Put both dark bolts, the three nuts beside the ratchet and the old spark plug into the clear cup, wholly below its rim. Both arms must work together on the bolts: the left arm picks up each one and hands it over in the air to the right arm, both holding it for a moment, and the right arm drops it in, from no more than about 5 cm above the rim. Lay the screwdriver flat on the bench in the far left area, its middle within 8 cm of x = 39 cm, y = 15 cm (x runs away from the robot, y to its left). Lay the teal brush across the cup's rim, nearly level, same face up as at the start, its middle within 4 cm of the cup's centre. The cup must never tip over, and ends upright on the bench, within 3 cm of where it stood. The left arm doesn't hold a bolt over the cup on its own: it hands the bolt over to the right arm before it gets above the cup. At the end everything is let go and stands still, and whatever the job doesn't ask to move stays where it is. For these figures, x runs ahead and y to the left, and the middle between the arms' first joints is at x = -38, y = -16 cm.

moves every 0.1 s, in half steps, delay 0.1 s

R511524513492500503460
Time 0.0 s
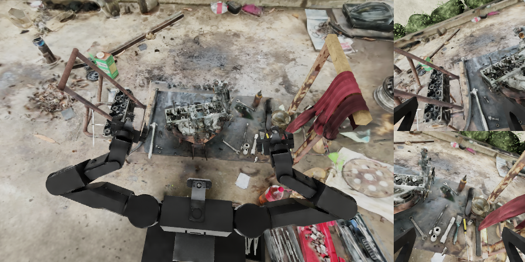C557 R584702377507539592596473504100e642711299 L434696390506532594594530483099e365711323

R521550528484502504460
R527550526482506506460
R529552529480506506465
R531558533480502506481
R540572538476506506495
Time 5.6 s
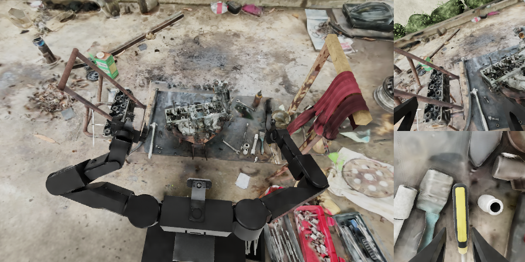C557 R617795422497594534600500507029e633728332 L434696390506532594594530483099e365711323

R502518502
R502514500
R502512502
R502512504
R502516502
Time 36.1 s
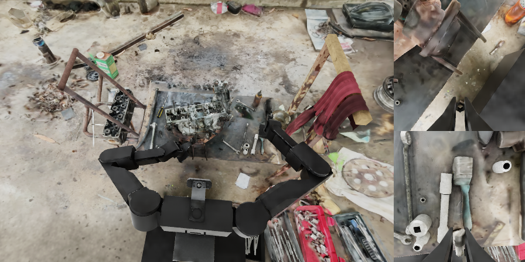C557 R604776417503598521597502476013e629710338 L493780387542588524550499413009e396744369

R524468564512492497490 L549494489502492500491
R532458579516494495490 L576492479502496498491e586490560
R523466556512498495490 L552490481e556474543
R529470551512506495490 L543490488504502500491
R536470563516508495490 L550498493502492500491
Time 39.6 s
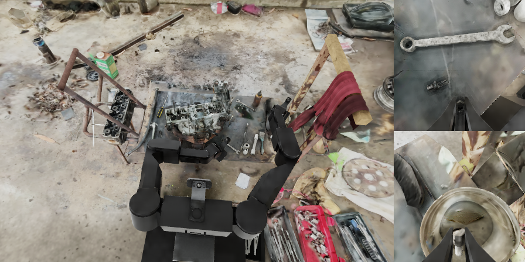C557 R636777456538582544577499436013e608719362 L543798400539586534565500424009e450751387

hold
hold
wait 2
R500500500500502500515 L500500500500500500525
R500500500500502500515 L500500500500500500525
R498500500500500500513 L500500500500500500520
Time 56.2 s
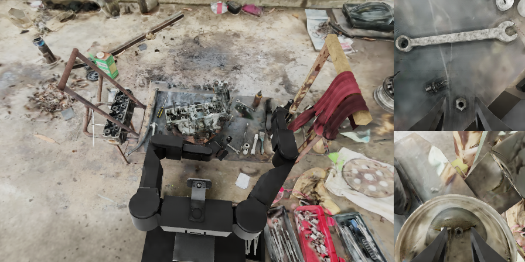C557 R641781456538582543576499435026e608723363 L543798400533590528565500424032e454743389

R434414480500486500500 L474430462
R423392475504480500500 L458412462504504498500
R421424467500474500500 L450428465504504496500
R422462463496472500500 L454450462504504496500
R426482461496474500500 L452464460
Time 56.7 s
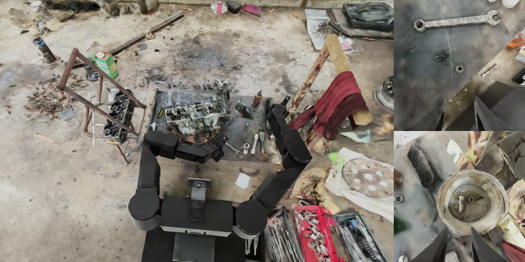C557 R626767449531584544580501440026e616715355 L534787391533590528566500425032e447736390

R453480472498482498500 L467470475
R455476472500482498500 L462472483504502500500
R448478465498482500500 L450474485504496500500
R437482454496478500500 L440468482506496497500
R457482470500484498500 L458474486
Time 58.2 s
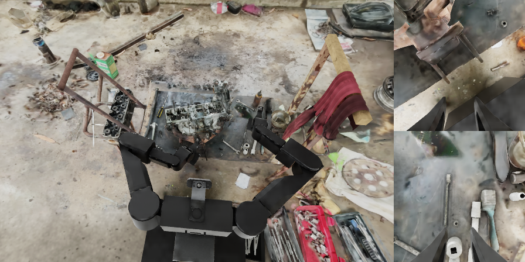C557 R588767427512587547597501475026e624713346 L501777386531587538579500438032e419731384

R437516448498482498500 L433488516506482497500
R454516460498486498500e504516498 L453490509504488498500
R450520459498484500500e502520502 L463494508502492500500
R444518457498484500500 L456494518500486498500
R427512449498478500500 L438494526500478498500e445510467
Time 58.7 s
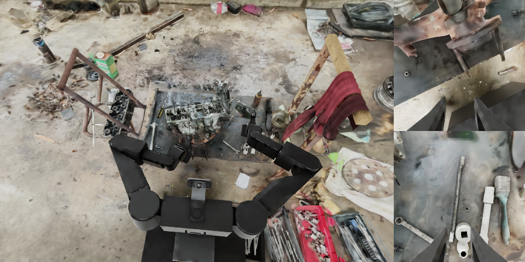C557 R578770419509588547599499483026e624716346 L489776389526586544585501448032e409730380

R444510463500484500500 L458498518500484498500
R444516461498484500500 L468506519498486500500
R440516456498482500500 L465504531496482500500
R423516449498478500500 L454504545494476503500
R442512459498482500500 L465504531496482502500
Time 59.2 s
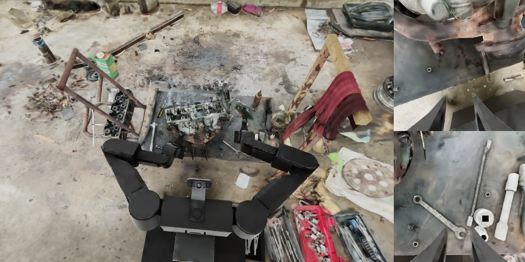C557 R566773411503588547600500493026e622717349 L480776395521586547592500460032e402731375

R446514461498482500500 L473508533496482500500
R446514457500484500500 L470508539494480501500
R427520447498480500500 L460514548492476503500
R444514457498482500500 L471510533496482502500
R452520464498484498500 L477518528496486500500
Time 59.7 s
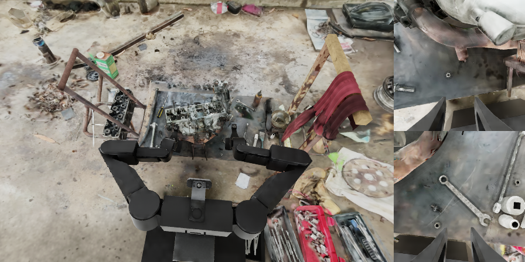C557 R552776403497589546600501505026e617721354 L474778404513588546596500473032e399732374

R459526468500486498500 L482526526496488500500
R450532463498484500500 L478532526496486502500
R467524467496488498500 L484518518498492502500
R484524483498492498500 L493518511
R493526493 L495520509
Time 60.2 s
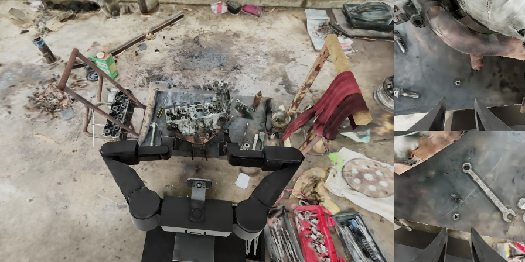C557 R544780399494589546599501512026e612725359 L471783408509589545598501480032e399734373

R495532492 L494524505
R495530494 L496518504
R498522500 L499512506
R502522500 L499510506
R504522500 L499510506
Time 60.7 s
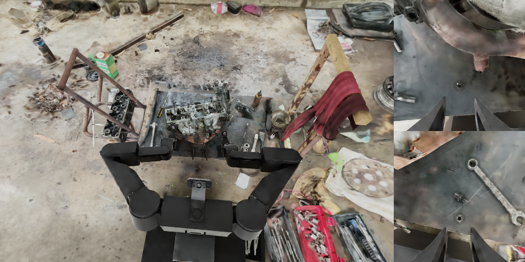C557 R542785398493589546599501514026e612728360 L470787409508589545598501481032e399737373

R502522500 L498512504
R502520502 L498512504
R502514500 L500506504
R504508498
R504506498
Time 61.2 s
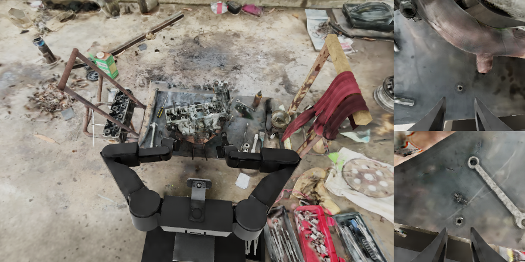C557 R542788399493589545599501514026e611730360 L470789409508589544598501481032e399739372

R502506498
R504506498
R504506498
R502506498
hold
hold
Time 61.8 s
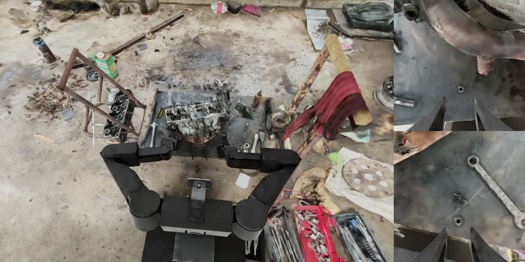C557 R542789398493589545599500514026e611730360 L470789410508589545598501482032e399739372

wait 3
R500510502 L500512502500500500493
R500522504 L503522506500500500493
R500532504 L500532504
R498530504 L501528506
R498516504 L498518504
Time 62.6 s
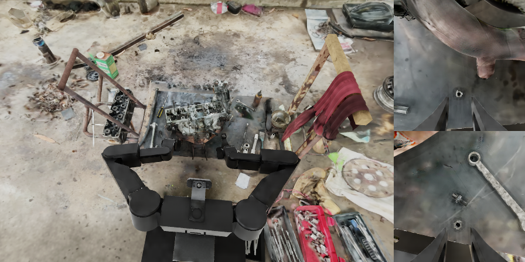C557 R542793399493589545599500514026e611733360 L471793411508589545598501481026e399742372

R498512504 L500514504
R501514506 L500514504
R500518504 L500518502
R500514502 L498514502
R498510502 L500510504
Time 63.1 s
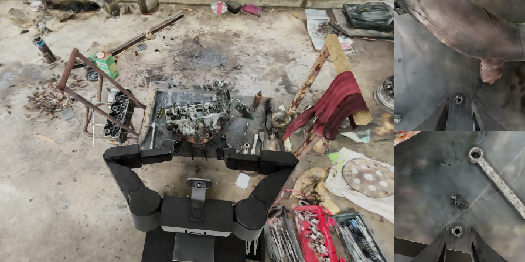C557 R542797400494589545599500514026e611736360 L471797412508589544598501481026e400744372

R498512504 L500512504
R498516504 L500516502
R500510502 L498510502
hold
hold
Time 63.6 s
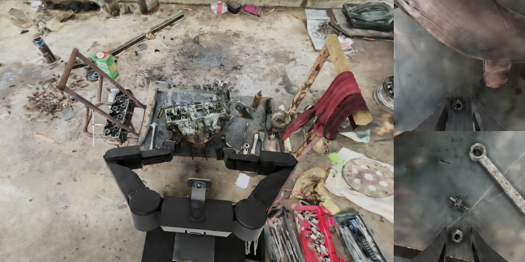C557 R542800400494589545599500514026e610738360 L471800412508589544598501481026e400746371

hold
hold
R498498500500500500474 L500498500500500500474
R498498502500500500474 L500498500500500500474
R498498502500498500488 L500498502500500500488
R500498502500500500490 L500498502500500500492
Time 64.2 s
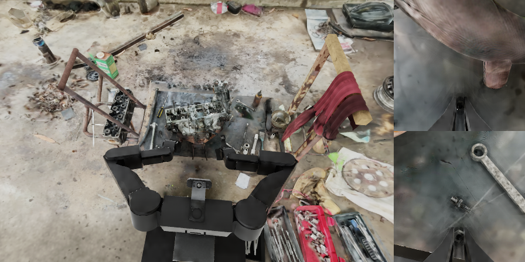C557 R542800400493589545599500514011e610738360 L471800412508589544598501482008e400746371

R502498502502500500490 L500498502500500500492
R502498502502500500490 L500498502500500500492
hold
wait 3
R508466499 L499474490
R516432498 L498446480
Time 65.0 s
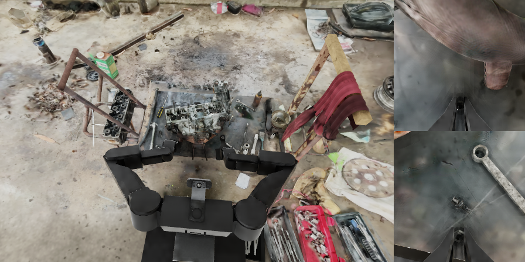C557 R542799401493589545599500515011e610738360 L471800412508589544598501482008e400746371

R538400515504504502490 L514422460504510498492
R557390527506510501490 L527420441506518497492
R566420536506514501490 L528448433504522500492
R560444541506514501490 L530464437504524500492
R564466540502518502490 L530474439502522500492
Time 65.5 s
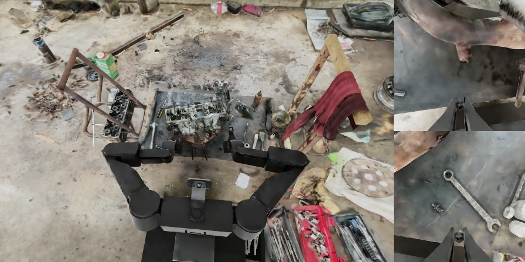C557 R552783404497589546600499509011e617724355 L475786403512589544597499475008e401737374

R549472533504514502490 L524480458502516500492
R552468535504516502490 L535480463504518500492
R556468539504516502490 L540482458504520500492
R571460550506520501490 L553480449504526498492
R556466537504516500490 L537484464502520500492
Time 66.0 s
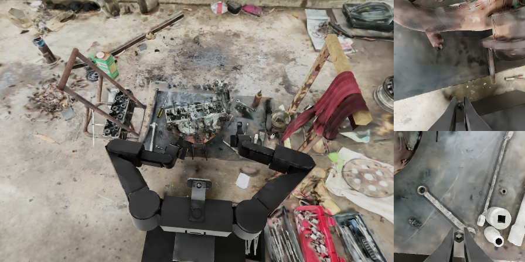C557 R562780410501589546600499500011e621721350 L482782395517588544593499464008e405735377

R552468535504516502490 L536488473502518500492
R554468539504516502490 L546488476502518500492
R573464545504520502490 L561490468502524500492
R556466535504516502490 L542490478504518500492
R553468533504516502490 L537492484504514500492
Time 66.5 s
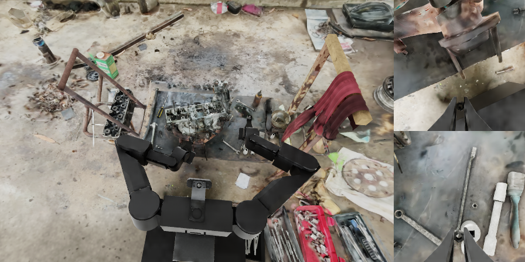C557 R576776418507589546599499488011e624718347 L494780388525588541587499450008e415734383

R556468537504516502490 L549494485502518500492
R573462545504520502490 L567494484502522500492
R555466533504516502490 L540496494502510500492
R555468531504516502490 L536498503504508500492
R558468535504516502490 L547498504504514502492
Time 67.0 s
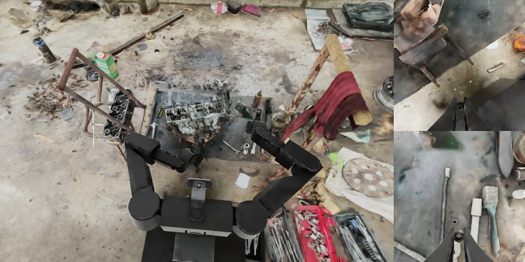C557 R588772426512588546597498477011e624716346 L506779384532587538579498438008e425734387

R573462545506522501490 L564500502502516500492
R551468533504516502490 L541498504502508500492
R549472531504516500490 L535504509502506500492
R554474539506516499490 L547506510502510500492
R565472548506518499490e491500511 L561510508500512500492
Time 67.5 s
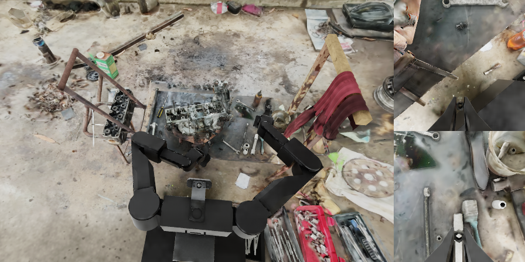C557 R602769433519588544593498464011e624714346 L518779384536586536571500429008e434735389

R543476534506514501490 L541508506500506500492
R541486532506516503490 L532516515498502502492
R548496536504516500490 L540522522498504502492
R560500544506520499490 L553526525498504500492
R541502528504514502490 L532522515
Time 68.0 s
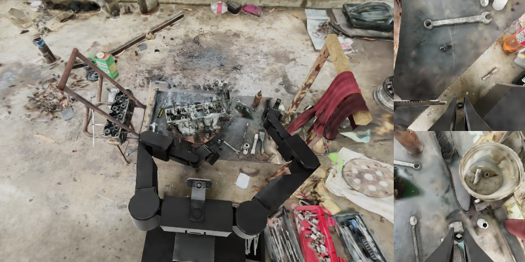C557 R615764442526585545588499452011e622714349 L531781388539585535565502424008e442736390

R543510526502516500490 L522526522
R549514533504518500490 L527530530
R560516542504522500490 L535536535
R540512524502516500490 L522528520496496500492
R542522516502514500490 L514532519496496500492
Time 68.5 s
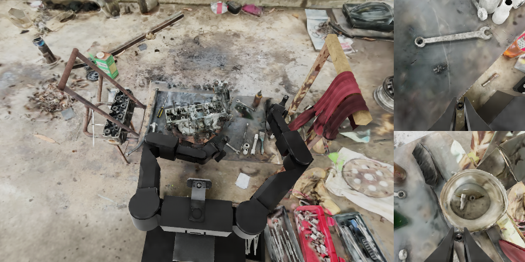C557 R626765449533583545582499442011e617716354 L539785394540585534563501423008e448739390

R540532518504510500490 L512538517
R544542516502512502490 L512544519496498502492
R523530508500508502490 L505530510
R514524503 L500528504
R506526503 L498530500
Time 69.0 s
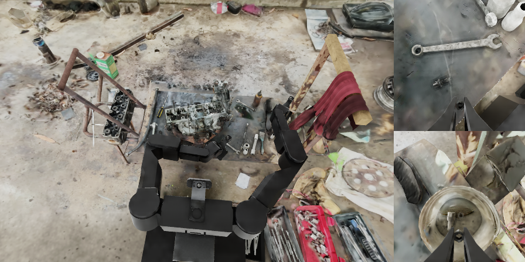C557 R636771453539581544576499435011e614719358 L543791399540585535565501424008e450743389

R506534501 L498534498
R502532500 L496530498
R500524502 L496526498
R496514504 L496522496
R496516502 L495524494
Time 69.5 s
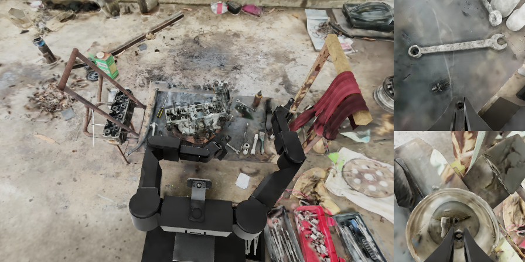C557 R640775453539581544576498435011e613722358 L543794400540585535565500424008e450745389

R496520502 L495524494
R496524500 L495528494
R496524500 L496526496
R494516503 L496522496
R494510503 L495516494
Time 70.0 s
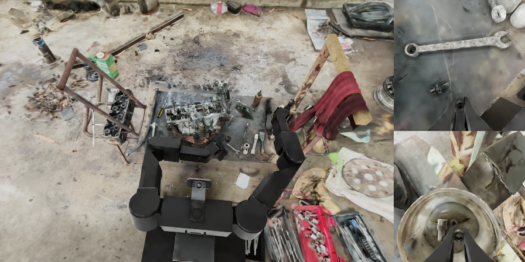C557 R641778453539581544576498435011e613723358 L543796400540585534565500424008e450747388

R492508503 L495514492
R490508503 L495514492
R490508503 L497514492
R494506501 L497510494
R498504500 L498506496
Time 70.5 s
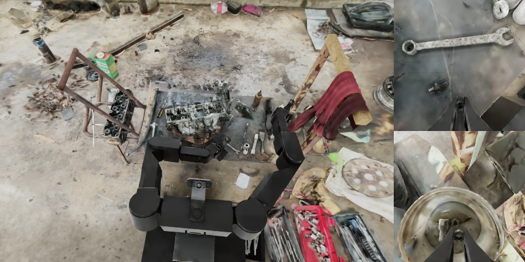C557 R640778453538581544576499435011e613723359 L543798400540585534565500424008e450747388

hold
hold
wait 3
R498500500500500500517 L500500500500500500526
R498500500500500500517 L500500500500500500526
R498500500500500500514 L500500500500500500520
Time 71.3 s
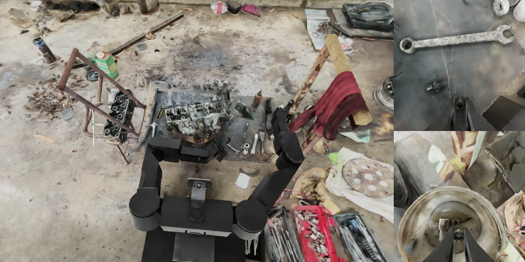C557 R640779453538581544576499435012e613723359 L543798400539586533565500424013e451748388

hold
hold
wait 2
R484472502 L491470487
R472444501 L483440473
R441424494500488500500 L466416455
